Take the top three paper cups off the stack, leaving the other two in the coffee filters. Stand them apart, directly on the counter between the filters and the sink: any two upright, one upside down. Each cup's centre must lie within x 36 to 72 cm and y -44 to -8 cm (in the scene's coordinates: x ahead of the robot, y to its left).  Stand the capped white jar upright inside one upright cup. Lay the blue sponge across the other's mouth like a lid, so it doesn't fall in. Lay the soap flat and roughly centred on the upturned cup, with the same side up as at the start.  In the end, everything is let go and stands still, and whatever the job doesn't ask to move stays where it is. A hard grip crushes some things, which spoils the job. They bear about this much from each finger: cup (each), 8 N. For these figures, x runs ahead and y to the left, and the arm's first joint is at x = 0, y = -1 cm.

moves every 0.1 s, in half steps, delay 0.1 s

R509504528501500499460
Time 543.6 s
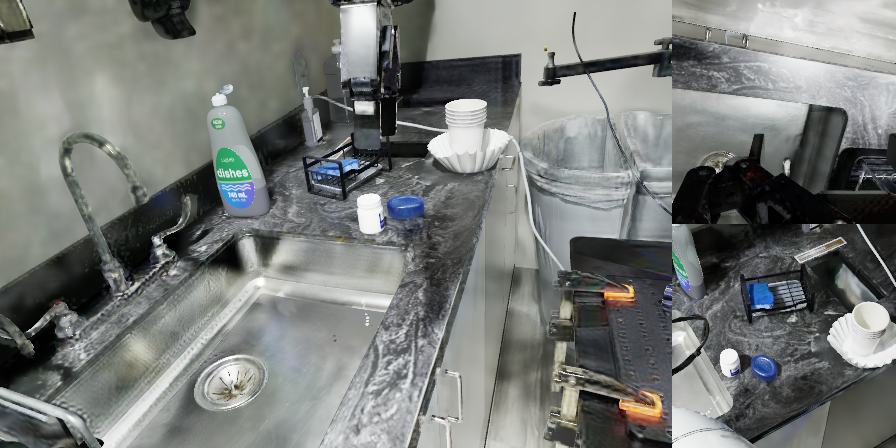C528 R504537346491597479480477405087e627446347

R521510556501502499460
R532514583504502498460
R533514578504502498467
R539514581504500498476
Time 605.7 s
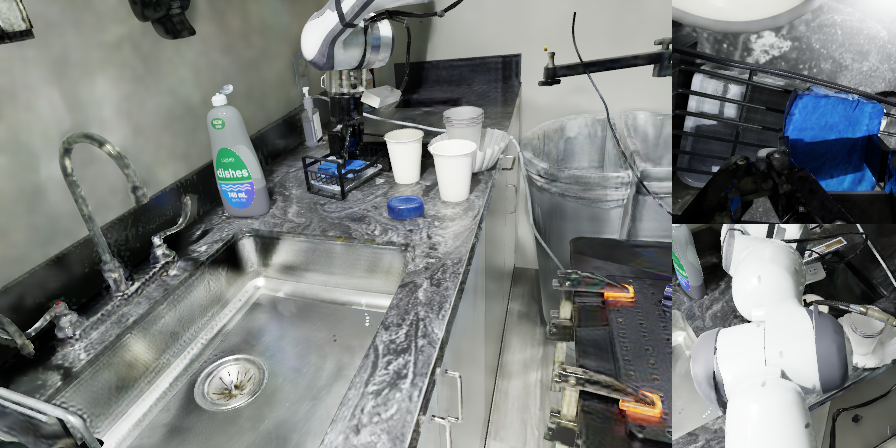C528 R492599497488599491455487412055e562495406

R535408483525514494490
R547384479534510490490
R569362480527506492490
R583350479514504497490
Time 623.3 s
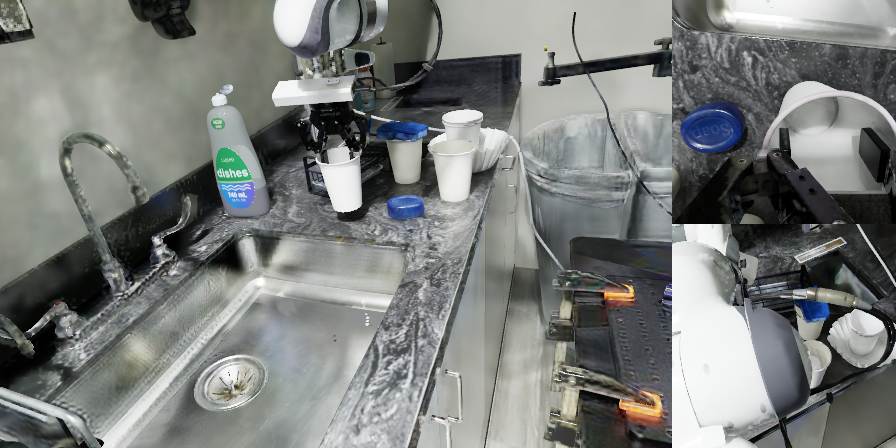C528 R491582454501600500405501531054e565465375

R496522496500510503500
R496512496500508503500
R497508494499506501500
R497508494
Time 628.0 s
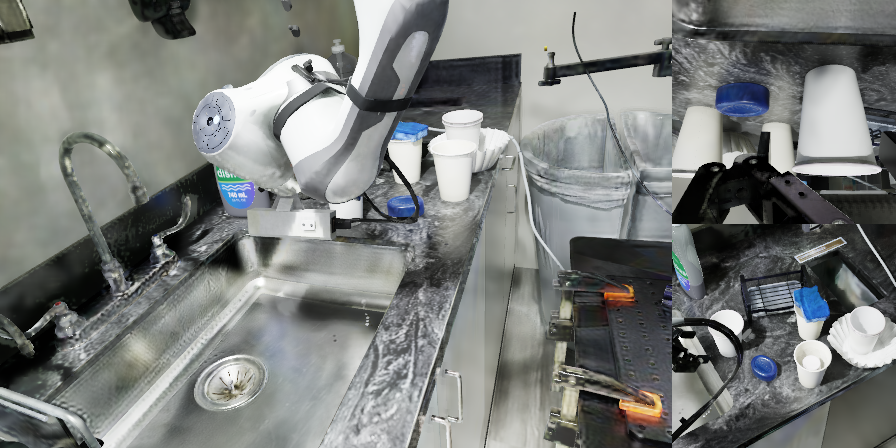C528 R490587434533559574408503539083e550475339

R454544525597492467500
R453544533587490472500
R453544535576488475500
R450524530553488484500
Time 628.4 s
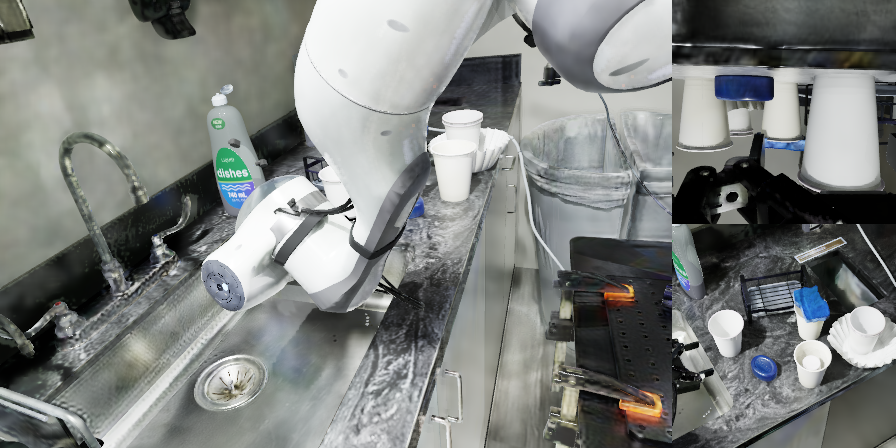C528 R491597436540520589409503541087e538501327

R448504520535490492500
R448486511523490496500
R453476506514492500500
R459476503510494501500
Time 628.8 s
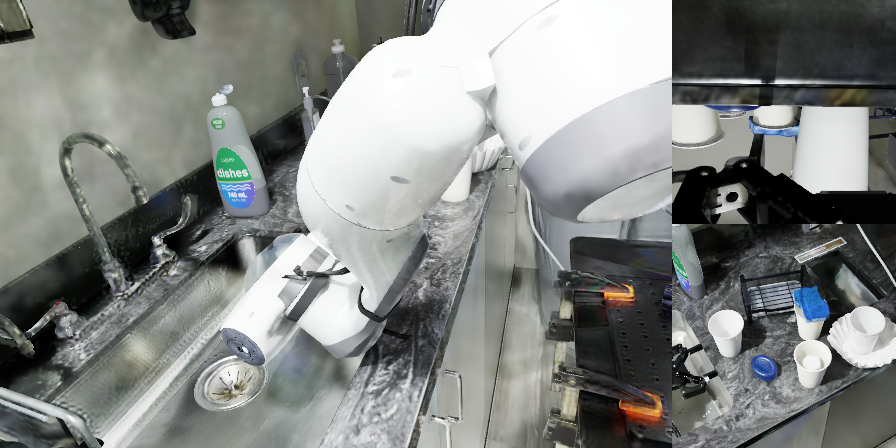C528 R490601439539504592408502539087e534517325

R465480502508494500500
R472486501507494498500
R483496501506496497500
R493500502
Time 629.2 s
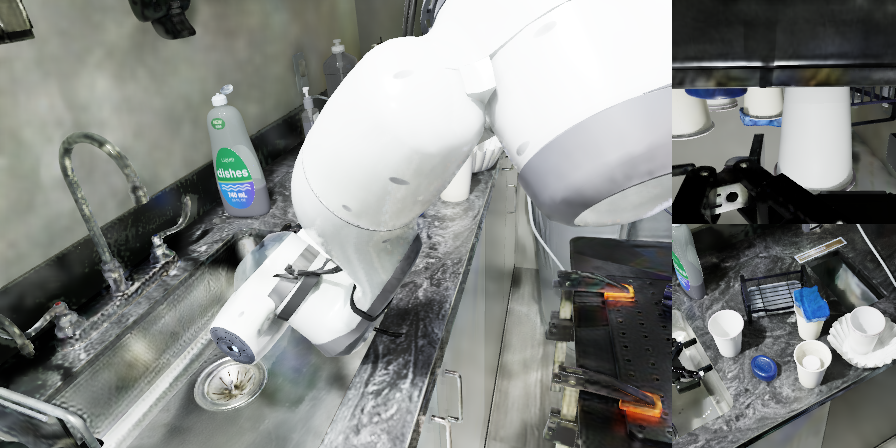C528 R485598439537501593407500537087e534518325

hold
hold
hold
hold
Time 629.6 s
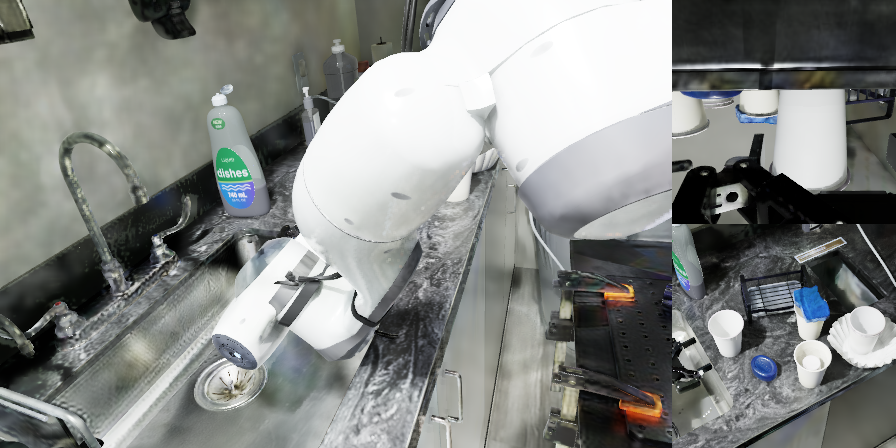C528 R485599440536499593407500536087e534520325

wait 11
R504502498
R504502498
R504502498
R504502498
R513502524
R524502547
R529502566
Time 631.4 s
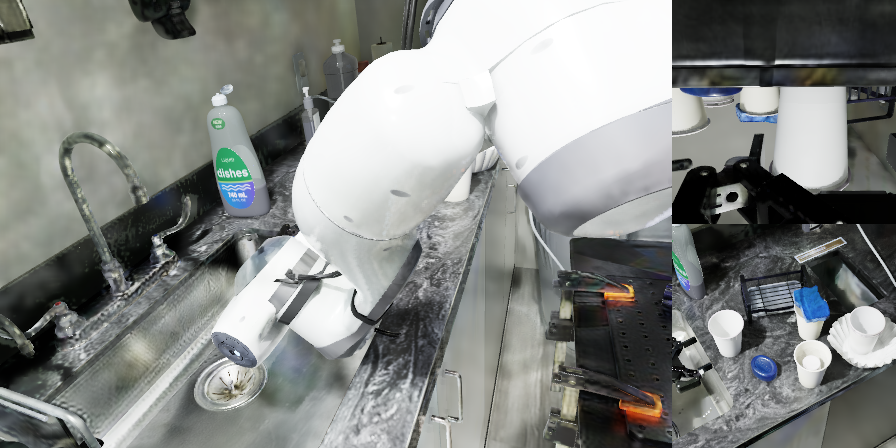C528 R486598440537499593407501537087e534520325

R525504576
R518504572
R507504551499496504500
R503504538499496504500
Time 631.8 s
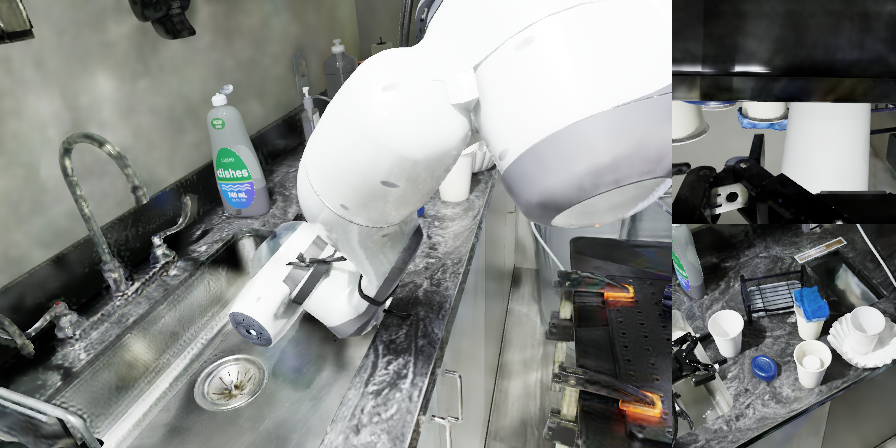C528 R491598449539499592408502539087e533519328

R500504533500494506500
R498504531500494506500
R500504533500494506500
R500506533500496506500
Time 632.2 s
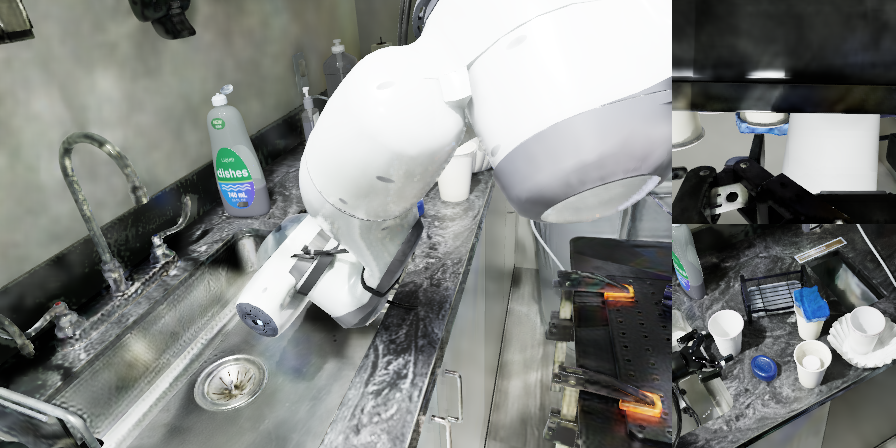C528 R492598453538499592408503538087e533519330

R500506533500496506500
R498504531500496506500
R497504530500494506500
R494504524500494506500
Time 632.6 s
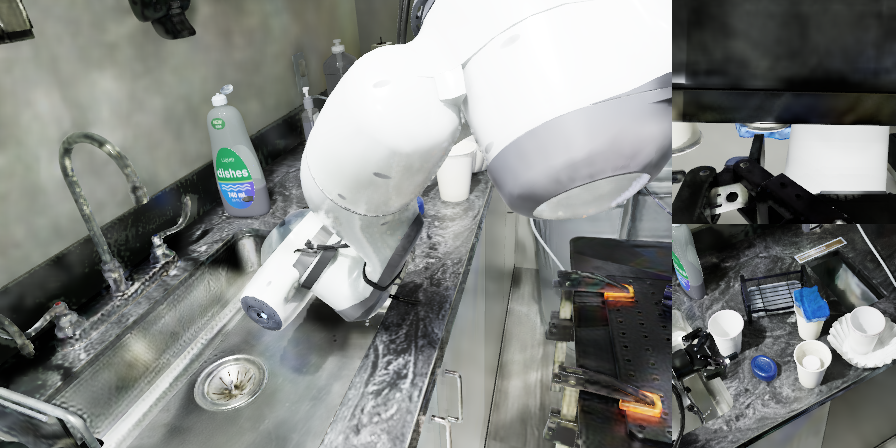C528 R494598455539500592408503539087e533519331

R493504519500494506500
R492504514500496506500
R490504513500496506500
R490504513500496506500
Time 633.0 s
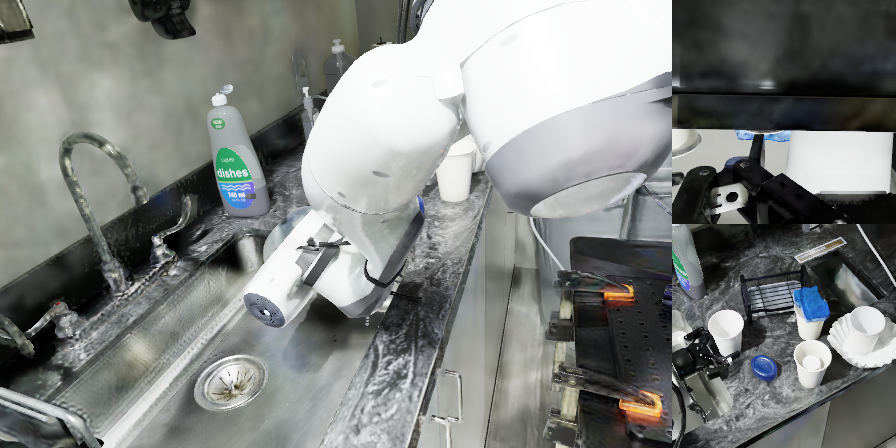C528 R494598456538500592408503538087e532519331

R490504513500496506500
R492502512502496504500
R495502509
R496502504
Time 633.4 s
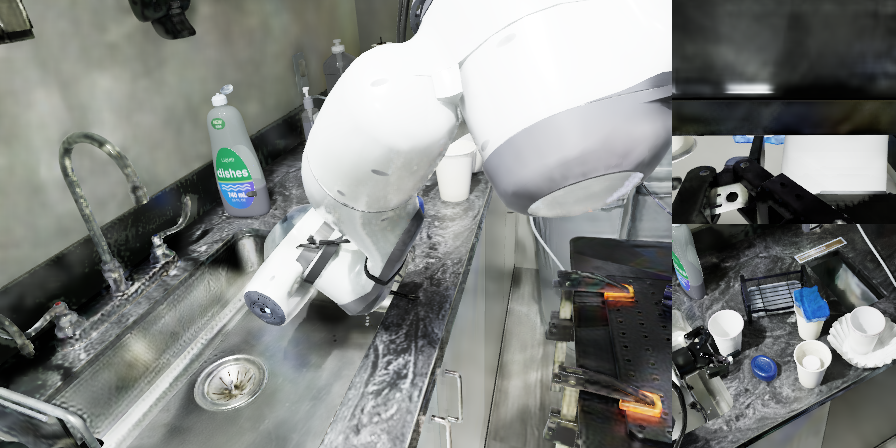C528 R493598458537501593407501537087e532519332

R496502502
hold
hold
R497500500501500499488
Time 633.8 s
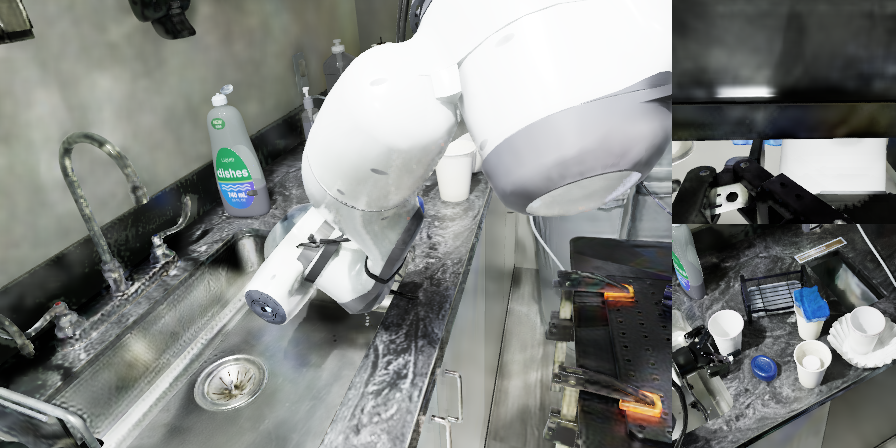C528 R493598458537501593407500537087e532519332

R496500502501500499488
R496470502501500499489
R496440502
R497414500
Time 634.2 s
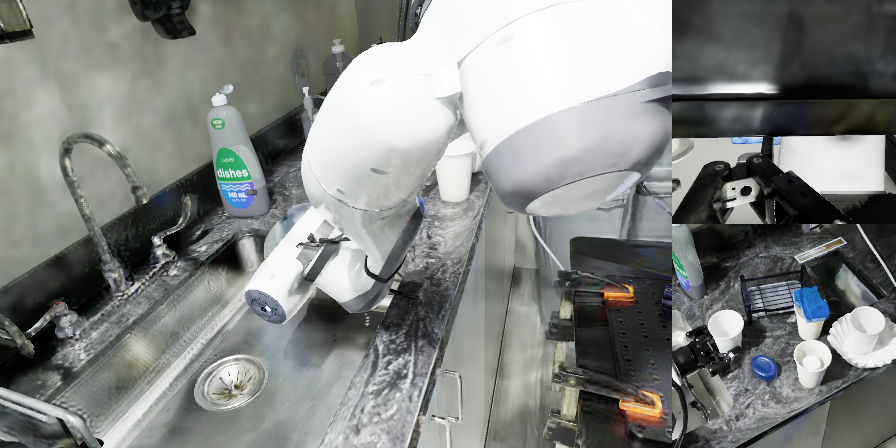C528 R493597459537500593407500537075e532518332

R501398493
R510424487479502455500
R514454483461502413500
R519480482448504383500
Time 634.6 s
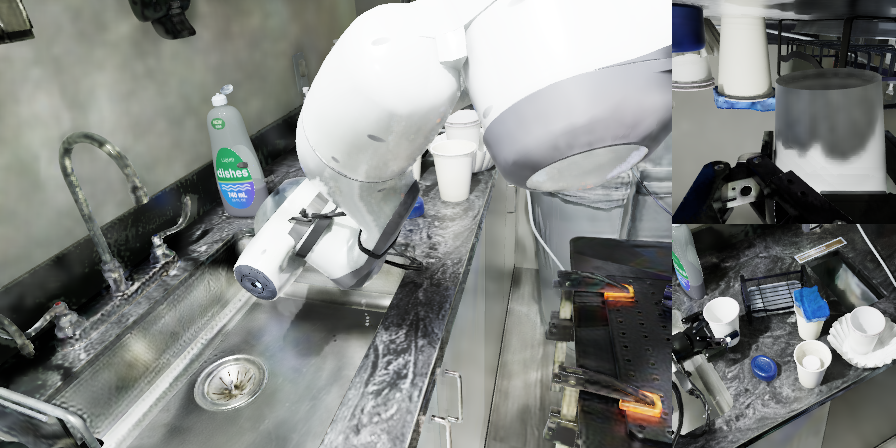C528 R490585460535498594407510535075e533513331

R519496482444506367500
R519500485442506363500
R517498488441508359500
R515494490441508359500
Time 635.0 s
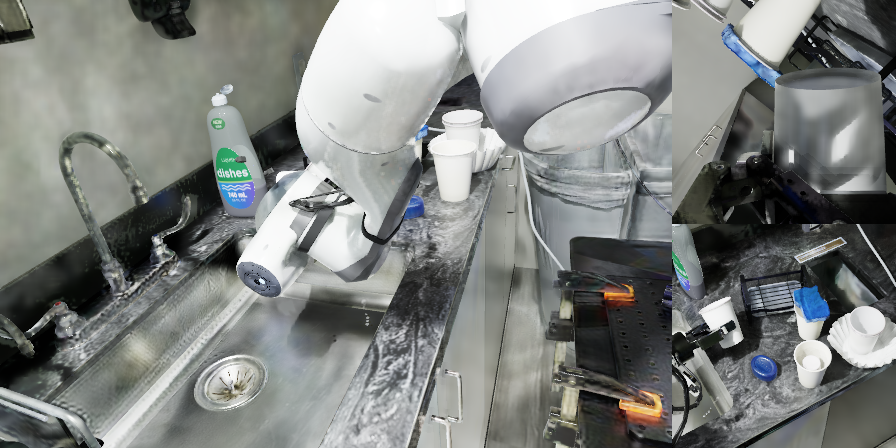C528 R491584459534498594435572525075e534508334

R514492488441508359500
R512492490441508359500
R511492488442508357500
R511492488442506357500
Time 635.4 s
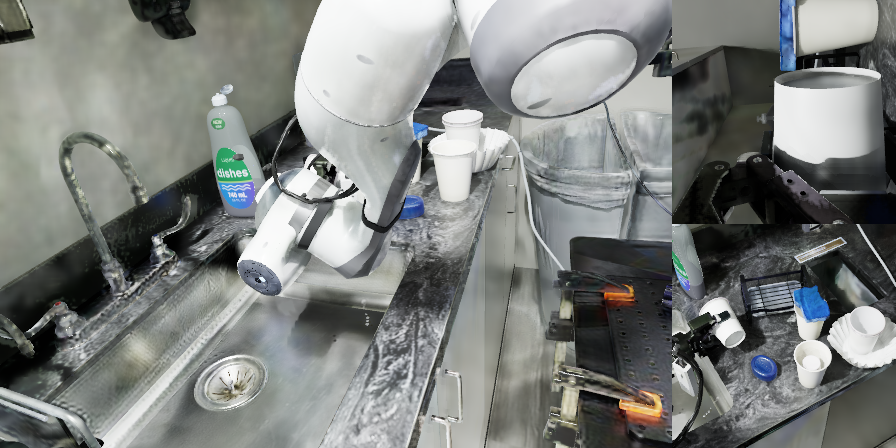C528 R491584459534498594502600501075e534504338

R510492490442506357500
R508492491442506357500
R508492491443506359500
R508492491443506359500
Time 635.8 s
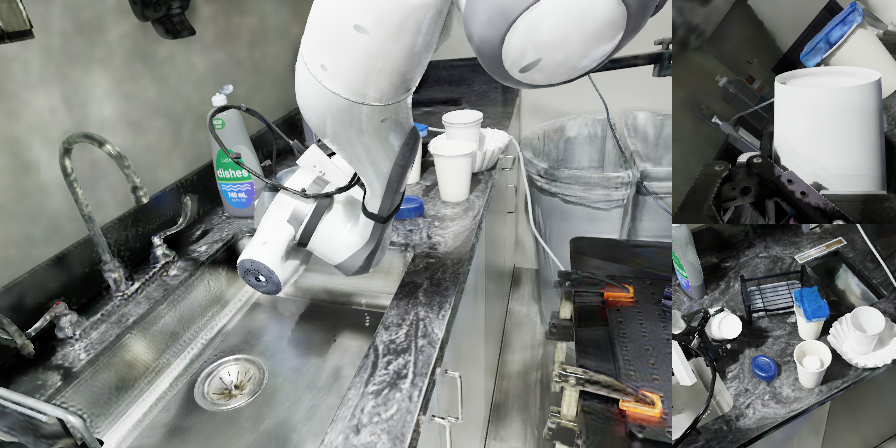C528 R491584459534498594569569476075e535501342

R508492491443508359500
R508508491459506401500
R508522491474506443500
R510526493488506472500
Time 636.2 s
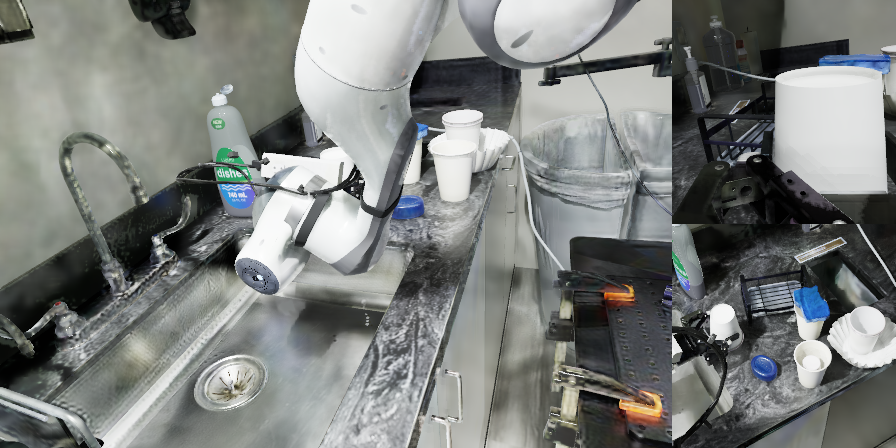C528 R491585459534499594593510466075e535499346

R508526494494506486500
R507526496500504492500
R504524496500504494500
R504524496500504494500
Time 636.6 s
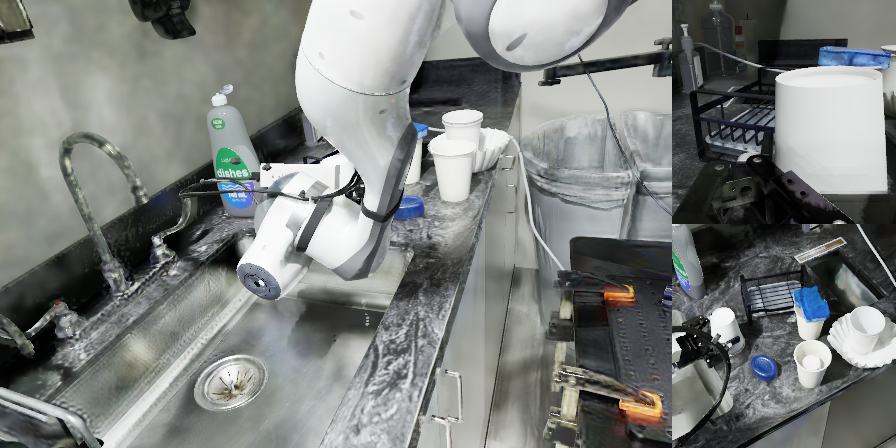C528 R492589459535501594594501465075e534500347

R504518496501504496500
R506518497501506496500
R506518497500506497500
R506520497501506499500
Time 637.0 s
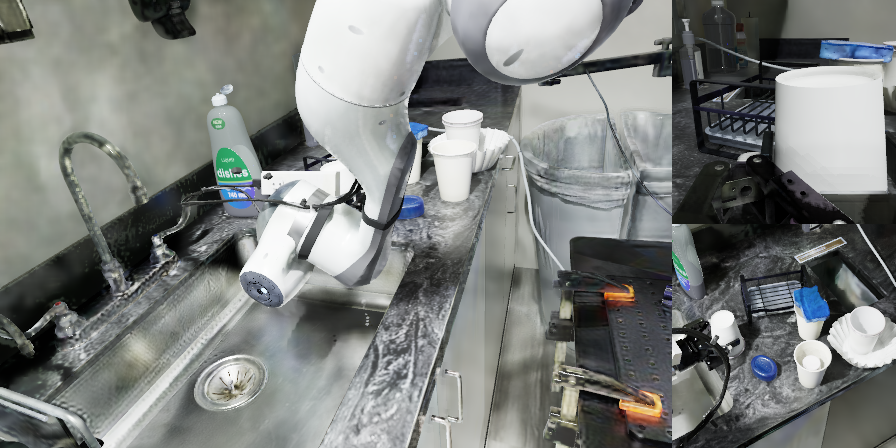C528 R492592459534501594594500466075e534502347

R507516496501506499500
R508512494501506499500
R508508494501506499500
R510506495501506499500
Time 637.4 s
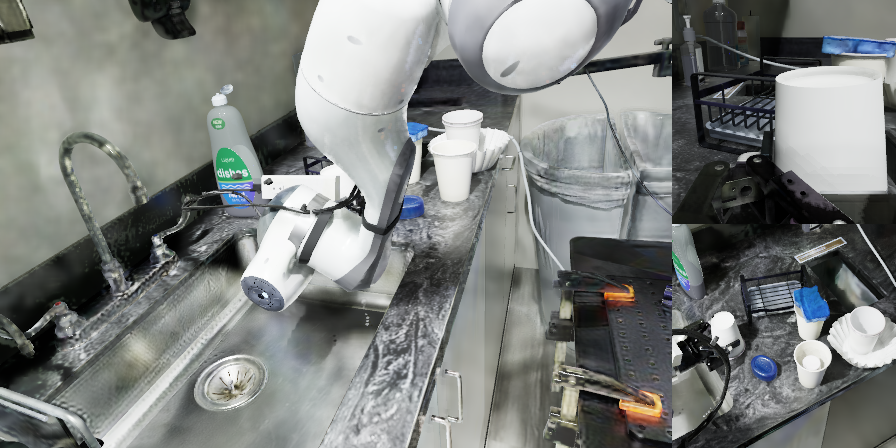C528 R491593459534500594594500466075e533504348

R510506495501506499500
R511504494501506499500
R508504494
R507504496
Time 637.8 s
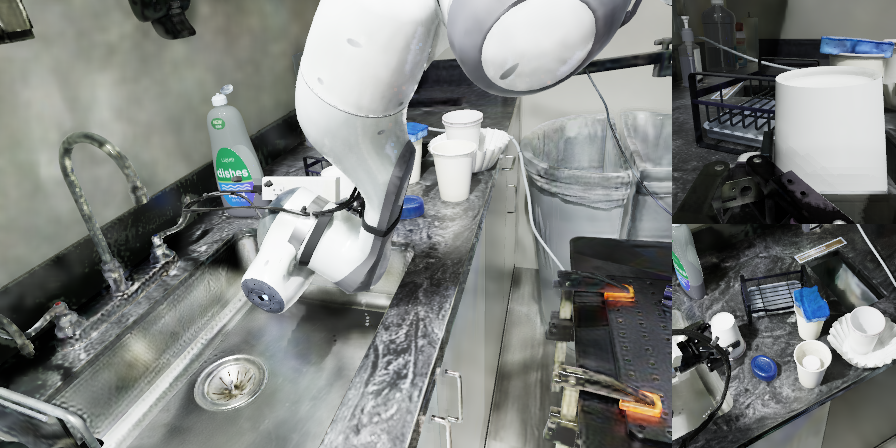C528 R492593459535499594594500465075e533504348

R506504497
R504502498
hold
hold
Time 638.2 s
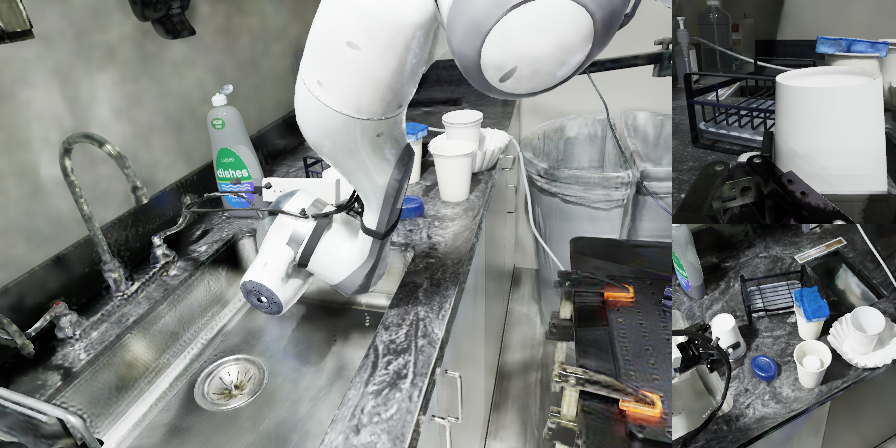C528 R492594458536499593593500464075e533505348

hold
hold
R500500500499500499512
R500500500499500499512
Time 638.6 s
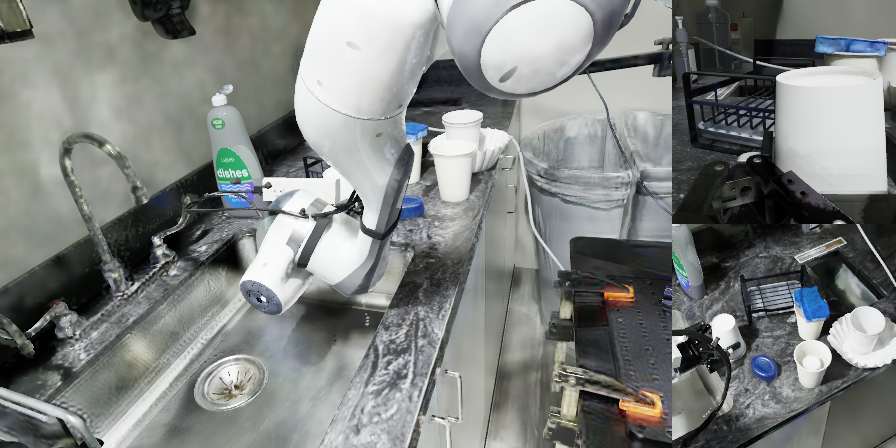C528 R493594458536499593593500464076e533505348

R500500500499500501511
R500498500
R501454499497502506500
R504410498495506509500
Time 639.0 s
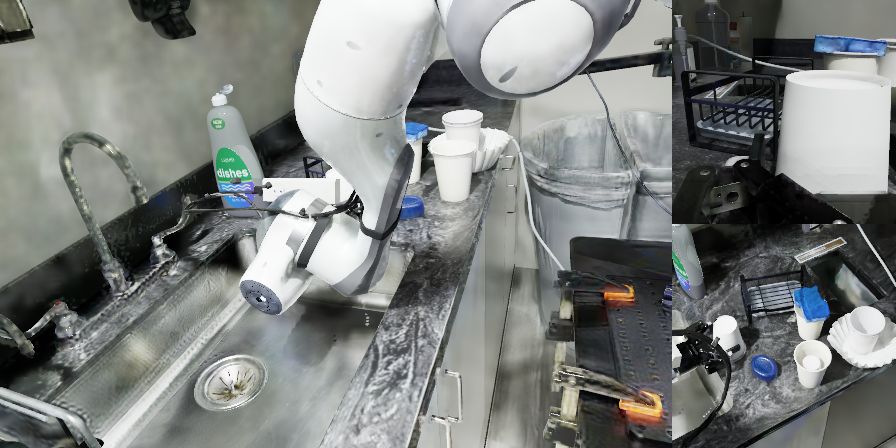C528 R493594458537500593593499463087e533504348

R520384497485520527500
R538378492473532546500
R553408487464542559500
R562442484460546566500
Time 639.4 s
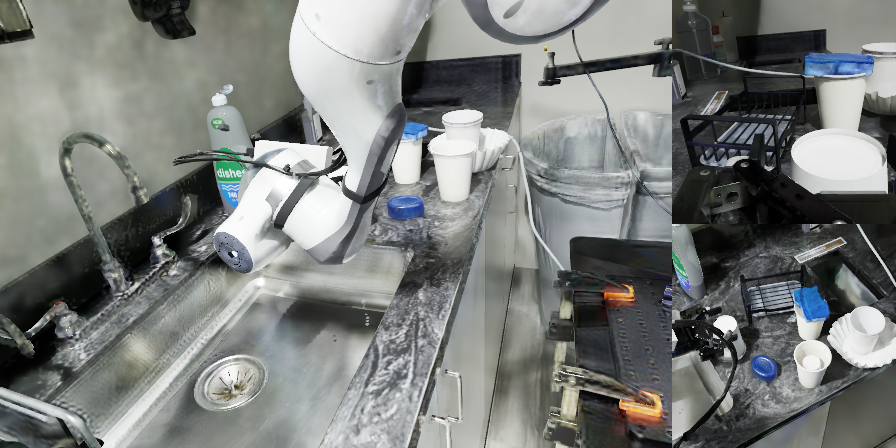C528 R493581458546510588588510453087e537494350

R565480484457546569490
R560510483457546572490
R557526480460546575491
R554532477463548575500
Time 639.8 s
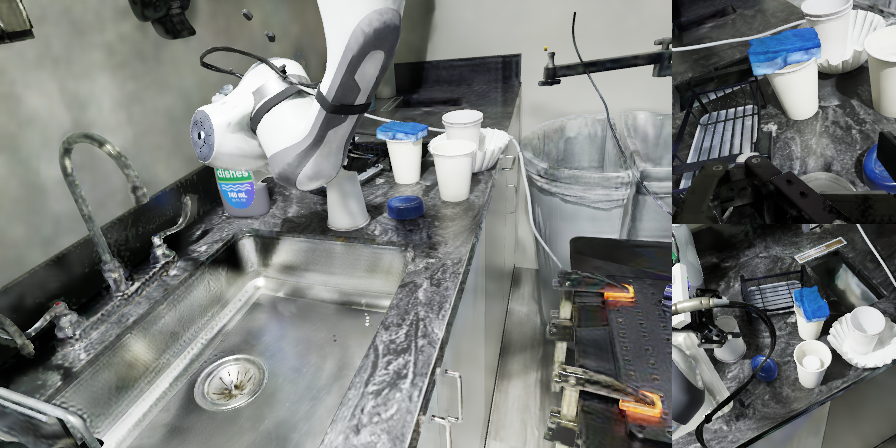C528 R501576458557544569566524429077e546479358

R552534474464548576500
R551534472464550576500
R551536469464552576500
R551538469464552576500
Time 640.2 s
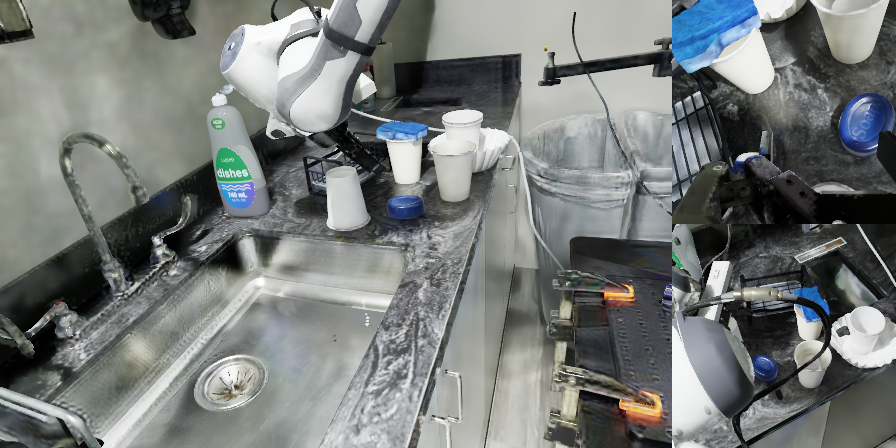C528 R507581457550575543536527411077e556469367

R551542469465552575500
R553546467464552573500
R551552466465550572500
R551554469465548572500
